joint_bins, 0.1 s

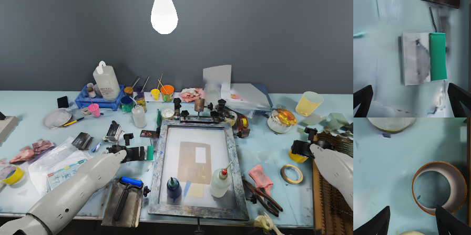R joints -13 -42 17 66 -60 -38 -18, 638 -560 106, 54 -19 -82, -33 -94 0, 53. L joints 22 42 -45 -77 77 35 -20, 628 288 77, 49 -16 -86, -1 -98 18, 89. Torso joints -135. Base. Camera 156 59 898, 67 1 -74, 0 -100 -2

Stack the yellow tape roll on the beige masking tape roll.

128 128 128 125 129 129 130 153 129 128 127 129 126 128 131 254 128 128 128 128
